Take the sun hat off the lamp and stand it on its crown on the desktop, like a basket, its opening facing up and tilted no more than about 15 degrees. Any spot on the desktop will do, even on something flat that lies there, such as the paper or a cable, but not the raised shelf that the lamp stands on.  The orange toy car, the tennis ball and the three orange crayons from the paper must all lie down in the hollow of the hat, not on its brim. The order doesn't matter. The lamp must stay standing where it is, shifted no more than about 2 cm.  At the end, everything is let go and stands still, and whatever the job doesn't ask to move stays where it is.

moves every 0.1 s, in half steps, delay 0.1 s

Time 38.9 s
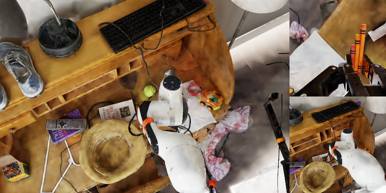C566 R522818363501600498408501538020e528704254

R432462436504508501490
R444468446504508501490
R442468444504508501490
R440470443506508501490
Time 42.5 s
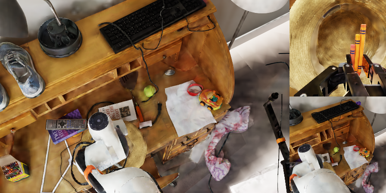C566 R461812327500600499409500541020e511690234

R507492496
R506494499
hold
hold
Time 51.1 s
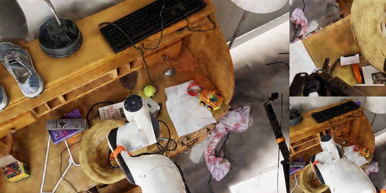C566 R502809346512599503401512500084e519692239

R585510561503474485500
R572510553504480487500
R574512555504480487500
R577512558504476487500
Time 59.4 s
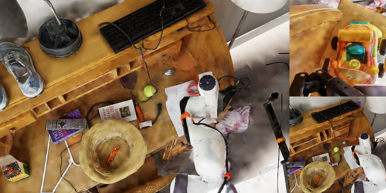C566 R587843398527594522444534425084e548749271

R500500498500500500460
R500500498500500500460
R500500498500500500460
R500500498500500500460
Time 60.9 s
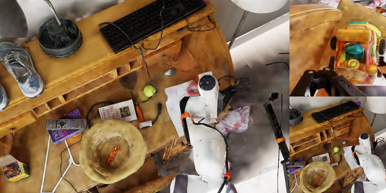C566 R587843398527594522444534425070e547747271

R456420472
R426392456
R406374439
R391380424
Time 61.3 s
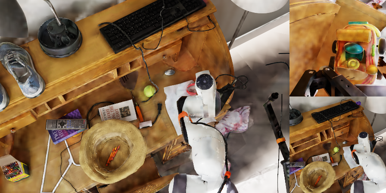C566 R578833396526594523445534424070e544736269

R388392410498504498490
R403414411497506496490
R421430420499506496490
R435442429499506494490
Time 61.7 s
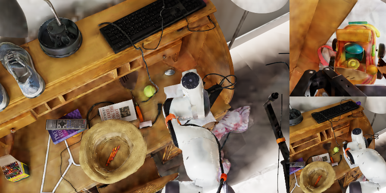C566 R559819386524595521444531423070e537717262

R461456449501504494490
R462458454503504493490
R459456457503504493490
R447452458505504493490
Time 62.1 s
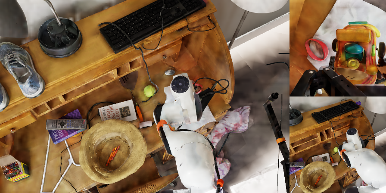C566 R550814378523595519444529423069e533708256

R457456468505504493490
R453454467505504493490
R450454465505504493490
R445454460505504493490
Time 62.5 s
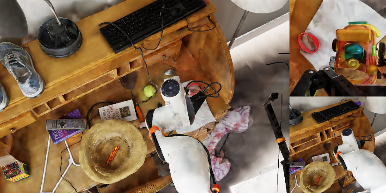C566 R540810373523595520444530422069e529702251

R457460470505504493490
R455458466503504493490
R450458465503506493490
R443456460503506493490
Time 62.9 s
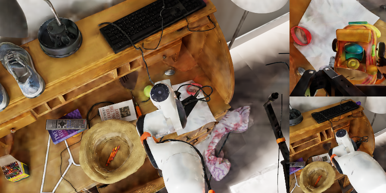C566 R531806367523595520444530422069e526697246

R455460468503506493490
R452460465503504493490
R448462463503504493490
R441460461503504493490
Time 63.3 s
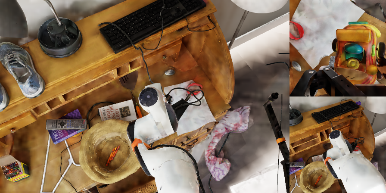C566 R521803362523595520444530422069e523693242

R451464469503504493490
R447464468503506495490
R444466466503506495490
R437466461503506495490
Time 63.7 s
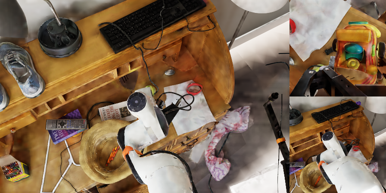C566 R511800356523595519444529422069e521691237

R449468471503504493490
R447470470503504493490
R443470469503504493490
R436472466503504493490
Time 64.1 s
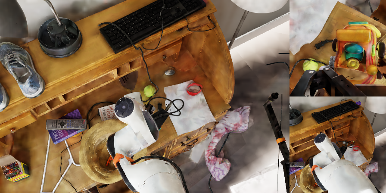C566 R500799350523596518444528422069e518689234

R450474475503504493490
R446476474505506495490
R444478472505506495490
R435482468505506495490
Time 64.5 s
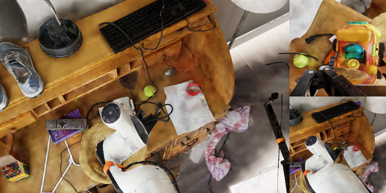C566 R490798344522596518444528422069e516687231

R448482476505504493490
R446486476505504493490
R444490474505504493490
R440494473505504495490
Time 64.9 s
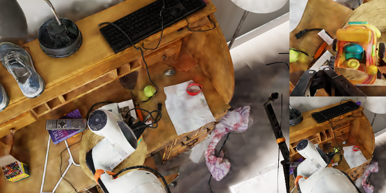C566 R479799338522596517444527422069e514687229

R449494480505504495490
R458498484505506495490
R468502492507506493490
R473504497507506493490
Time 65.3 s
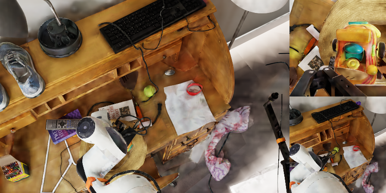C566 R471801332522596517444527422069e512687228

R476506501505504495490
R476506505505504495490
R480504510505504495490
R482504514507504495490
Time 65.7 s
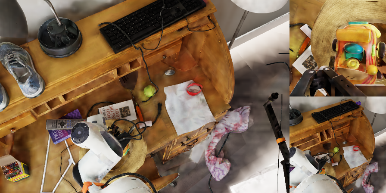C566 R468803329523596517444527422069e511687228

R483502516507504495490
R483502516507504496490
R481502516505504497490
R485500517505504497490
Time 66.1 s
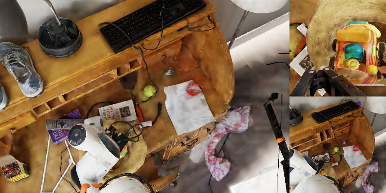C566 R466804328523596516444527422069e510688228

R488498521507504496490
R490496522507504496490
R493494524507504496490
R493492524507504496490
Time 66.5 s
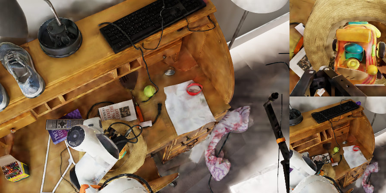C566 R465805327523596516444527422069e510688229

R495492525507504496490
R493494524505502497490
R494496520
R494498513
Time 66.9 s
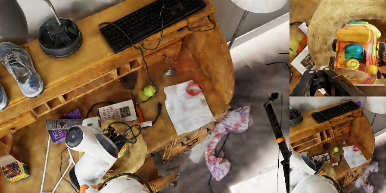C566 R464804329525595519443530423069e509688229

R499500506
hold
R504498497
R503498495
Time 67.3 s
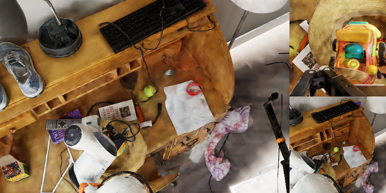C566 R464804331525595519443530424069e509689230

R501498496
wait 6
R502528500
R502558500
R500584500
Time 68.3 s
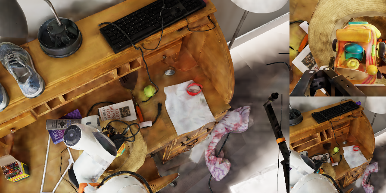C566 R464805330526595518443530423069e508690232

R496604501
R495612505
R495606507
R498578509
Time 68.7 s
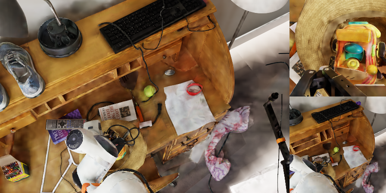C566 R464820329527595517443530423069e506693236

R498564509
R496552509
R494546509
R494544509
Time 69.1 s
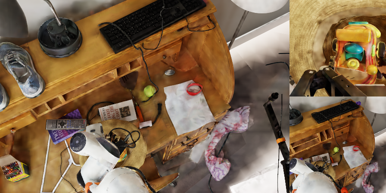C566 R464828329526595517443530423069e504697240

R496538509
R496534511
R496530511
R496528513
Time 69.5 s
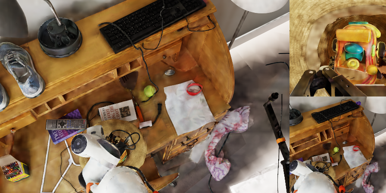C566 R464833329526595517443529423069e503699242

R494528513
R494528513
R494522513
R494516513
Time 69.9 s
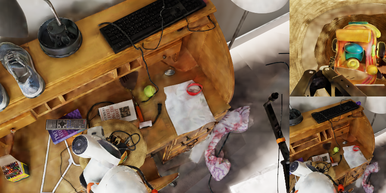C566 R464835329526595517443529423069e503700243

R494512513
R496508513
R498508509
R499506506
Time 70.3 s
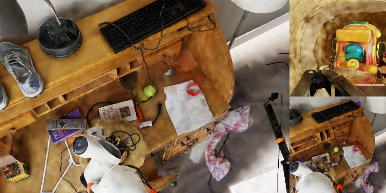C566 R464836330526595518443530423069e502701244

R499504504
hold
hold
hold
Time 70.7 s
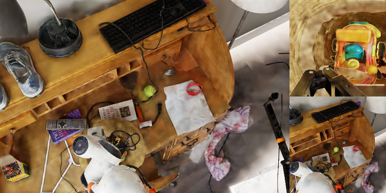C566 R463837330525595519443530423069e501701244

hold
R500500498500500500515
R500500498500500500515
R500500498500500500515
R500500498500500500509
